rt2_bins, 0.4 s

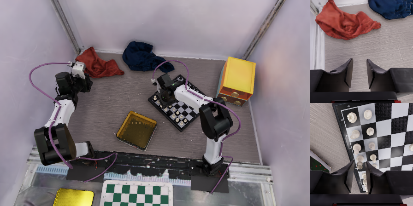R 322 -65 57, 30 21 -93, 60 -80 0, 28. L 372 362 166, 90 -13 -41, -15 -99 0, 32. Camera -195 -34 991, 49 3 -87, 8 -100 1

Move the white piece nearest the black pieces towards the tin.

0 143 109 170 125 132 109 137 128 128 128 128 128 128 161
